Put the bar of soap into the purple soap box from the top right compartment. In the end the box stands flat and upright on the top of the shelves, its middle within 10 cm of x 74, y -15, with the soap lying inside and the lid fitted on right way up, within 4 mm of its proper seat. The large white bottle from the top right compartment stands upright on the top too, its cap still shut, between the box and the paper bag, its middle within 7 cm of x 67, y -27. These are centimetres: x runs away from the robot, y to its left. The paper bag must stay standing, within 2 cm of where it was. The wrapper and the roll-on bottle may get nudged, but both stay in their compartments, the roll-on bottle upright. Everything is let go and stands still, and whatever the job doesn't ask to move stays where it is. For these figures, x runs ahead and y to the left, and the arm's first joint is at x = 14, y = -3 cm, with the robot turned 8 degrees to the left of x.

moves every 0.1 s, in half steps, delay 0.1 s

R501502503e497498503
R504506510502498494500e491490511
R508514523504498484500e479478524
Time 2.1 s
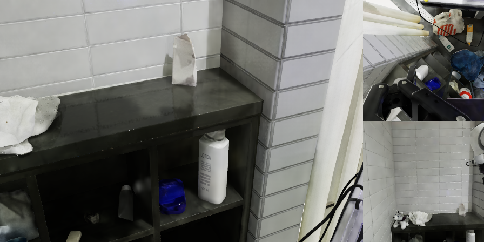C530 R540530395529594517460528413088e607453302

R512522539508494475500e464466541
R512532555510492465500e445452562
R506540569513488458500e426442580
R499548582515484452500e407438596
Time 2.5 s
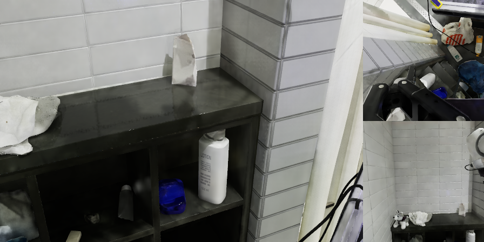C530 R543533400540589521468535412088e603450306

R492554594519480447500e388436610
R482560603521474444500e369442621
R471566609521468442500e348452628
R457576612520460441500e330466632
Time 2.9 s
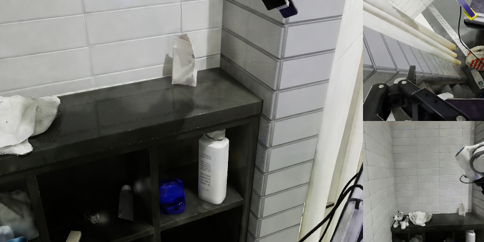C530 R545540412559573536491550414088e590442319

R443588613520454441500e314484634
R430604608518446440500e302504631
R420622597517440442500e294526625
R412642585512434444500e289550615
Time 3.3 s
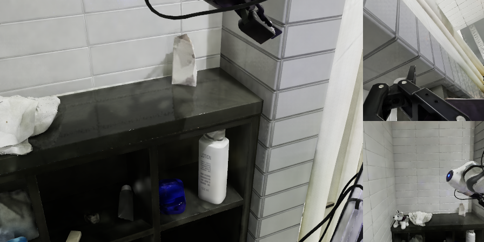C530 R539552427565548559530555422088e567439336

R406660566506430448500e290574602
R405676548500428452500e296594588
R414688530497426455500e305612572
R428698514491428459500e319628558
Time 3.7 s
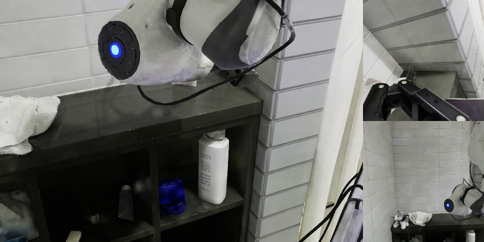C530 R527574435549530582570542443088e539447350

R443704496485430462500e333638544
R460704482482434465500e351644532
R478698469479440468500e371644521
R492688460477446471500e390640511
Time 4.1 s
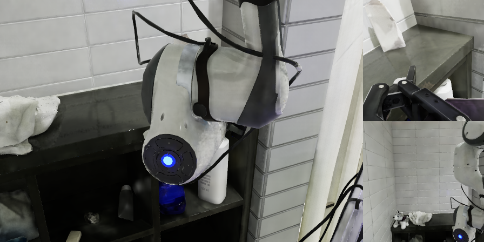C530 R520602433522530593593521471088e517465356

R506670459476452475500e409632502
R514648460476460479500e428618497
R519622464479468483500e445598493
R516594472484476487500e460576492
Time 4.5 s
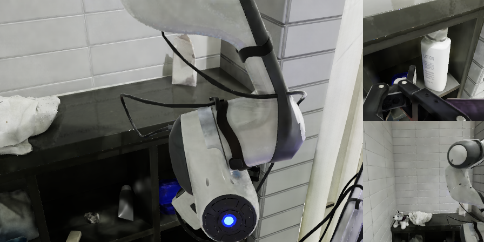C530 R522627426503539592600504495088e503483358

R509564482488484493500e473552493
R501538492493492497500e485530494
R496518498496496500500
R493508501
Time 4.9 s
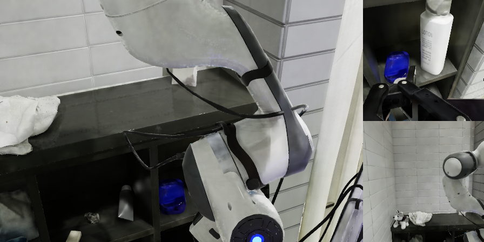C530 R524636423498544590600498503088e499491358

R495504502
R495504502
R497504501
hold
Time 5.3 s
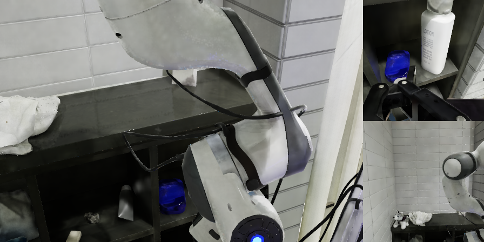C530 R524637423497544590600498504088e499492358

hold
hold
hold
hold
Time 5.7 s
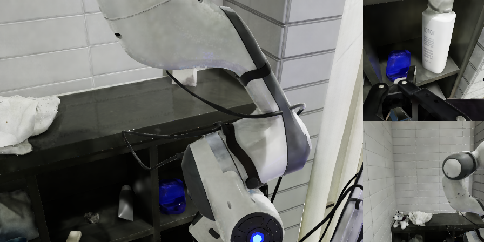C530 R523637423497545589600499504088e499492357

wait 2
R494504530
R487510559502500501500
R484512571
R488520583504498500500
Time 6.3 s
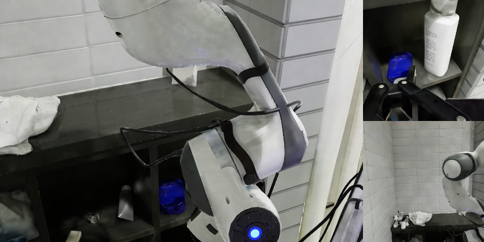C530 R522637427496544590600500505088e499493358

R492528588
R495534593505498498500
R499530571
R504536571505496498500
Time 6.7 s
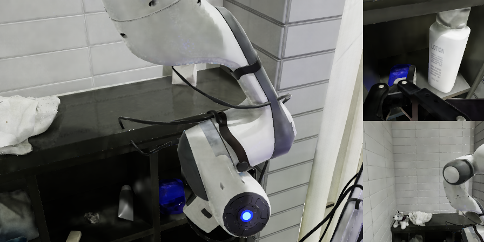C530 R520639439494542591600501506088e499497363

R507542572507492499500
R511546580509490499500
R514550581513490501500
R514550572513492501500
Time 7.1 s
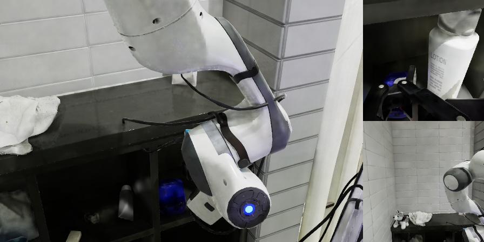C530 R520643450491540591599499510088e499504367

R512548561512492503500
R505536541510494502500
R501530535507496503500
R497524529506496502500
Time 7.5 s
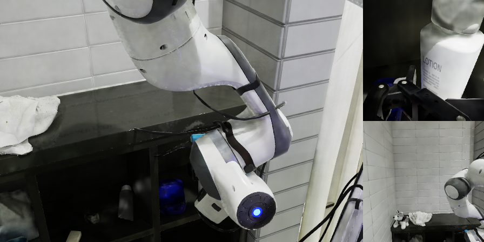C530 R522649458488536592599499513088e500514371

R495518528506498502500
R498516525505500504500
R501516524
R501512518
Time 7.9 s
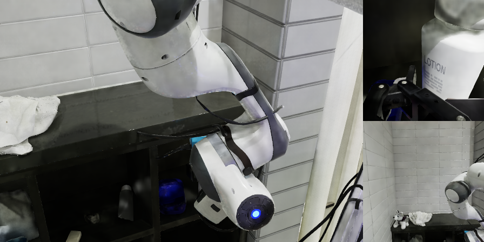C530 R521652462487535593599499515088e500517373

R504512517
R504512517
R504514517
R503512514
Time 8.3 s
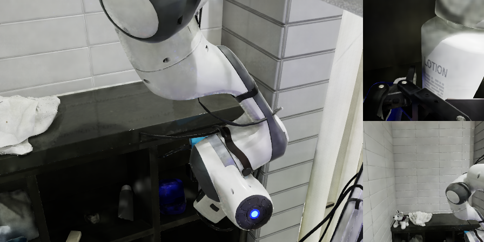C530 R521653464486534593599499515088e501519374

R504510510
R504508506
R505506504
R506504502500500500460
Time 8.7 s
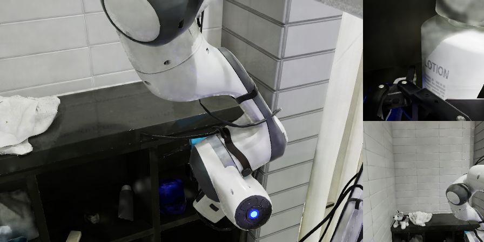C530 R521654465486534593599500515088e501520374

R506504502500500500460
R504504502502500501460
R500502500502500501460
R499502497502500501460
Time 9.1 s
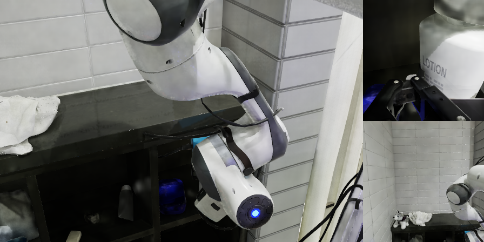C530 R521654466486534593599500515066e502520375

R497502497501500498460
R497504497501500498460
R497504497
R497502497
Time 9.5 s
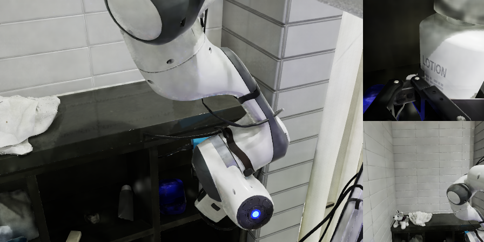C530 R522654466486534593599500515066e502520376

R497502497
R497502497
R497504497
R497502497
R497502497
R497502497
R497502497
R497502497
R497502497
R497502497
R499496497
R498490499
R500488500
R500484500
R496484483500506500490
R494484467498512499490
R490484451499518497490
R489484437499520497490
R491486427497520497490
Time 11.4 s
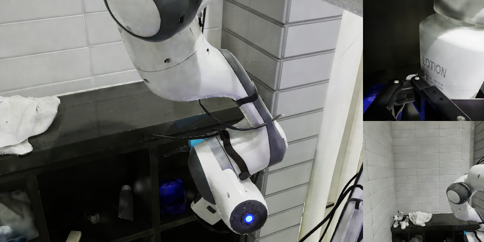C530 R521654463490533594599500510066e502519375

R494486424497518497490
R497486421497516497490
R501484423498514499490
R503484417498512499490
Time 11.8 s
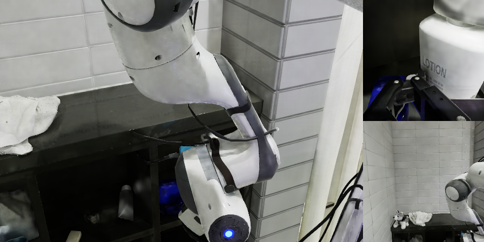C530 R519654455498533594600501502066e500517373

R506482412501510498490
R509468404503508499490
R510452401504504500490
R511438399506502502490
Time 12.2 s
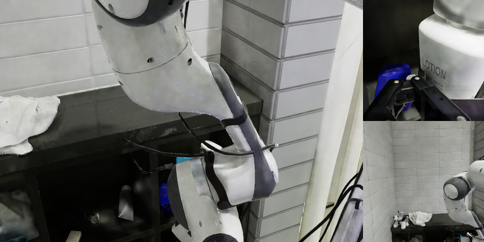C530 R518655443502534594600502497066e499515369

R512436429506502502490
R514388456509496504490
R514346476509490504490
R515356489509492504490
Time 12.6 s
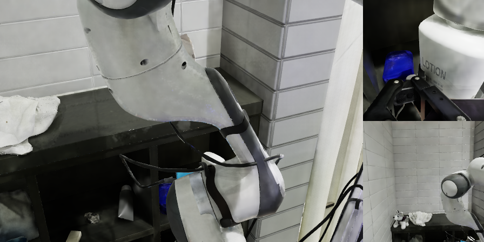C530 R519651432501534594600502499066e497511364

R517336496507486503490
R518320503506482500490
R518350503504486502490
R522338500504486502490
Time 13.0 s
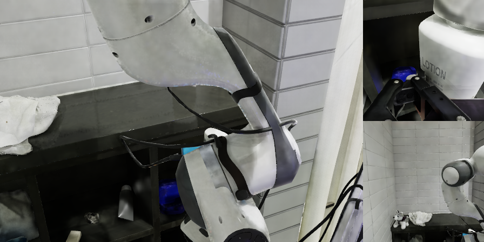C530 R519635432494533594600501506066e498497360

R520328498502484501490
R517358494502488501490
R513344488500490500490
R509334484498490499490
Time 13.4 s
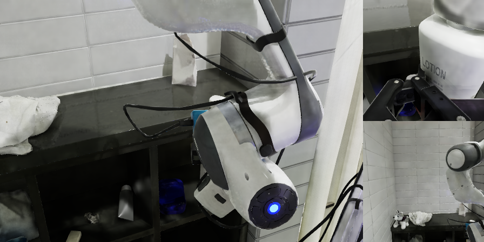C530 R521618434487532594599501514066e505480357

R500318483494490498490
R504354480494494500490
R504348474491496501490
R496346479491496501490
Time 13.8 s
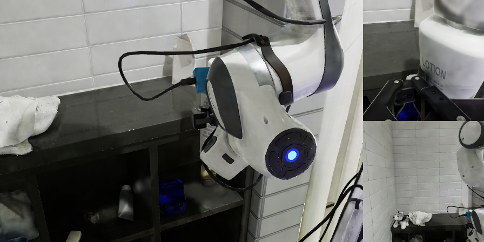C530 R520598436482532593598499520066e520461353

R487334488491494501490
R475360509492494503490
R464392524493494506490
R460424540495492507490
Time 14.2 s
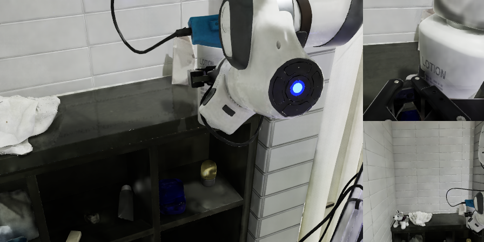C530 R517579439480534592597497523066e544445349

R468458530497494503490
R465484544497494501490
R460502555496494500490
R454514570496494500490
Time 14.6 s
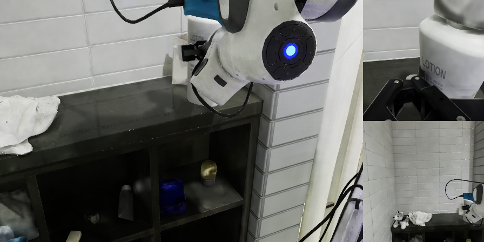C530 R512572446476533591597499526066e552442349

R462516562
R460522568497498503490
R458524565
R457524563496496505490
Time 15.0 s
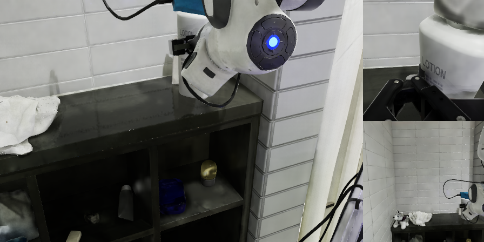C530 R507573455474533591596497528066e544446352

R460522555496496505490
R469518544496498505490
R476520533494500504490
R479520524494500504490
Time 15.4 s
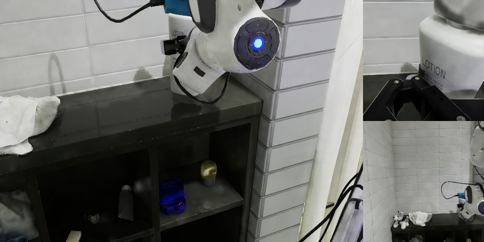C530 R503576463473532591595497530066e535451355

R482518518494500504490
R483514515496500505490
R484512513496500505490
R485510511496500505490
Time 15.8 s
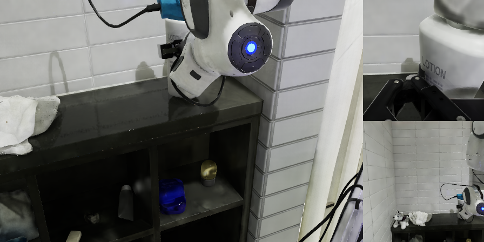C530 R501579466472533590595497530066e530454357

R487508512496500505490
R487506510495500507490
R491502507495500507490
R491502501496502505490
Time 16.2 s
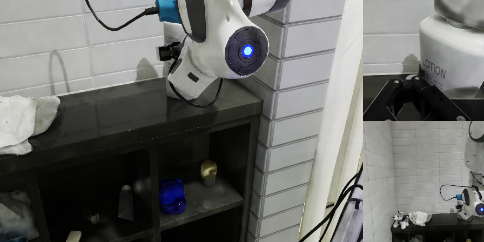C530 R500581468472532590595497531066e528456359

R493502497496502505490
R493502495496502505490
R493502495496502505490
R493502495496502505490
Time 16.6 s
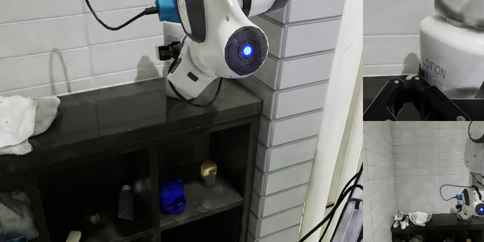C530 R500581469472532590595497531066e528456359

R493502495494502504490
R495502496
R496502494
R499502493
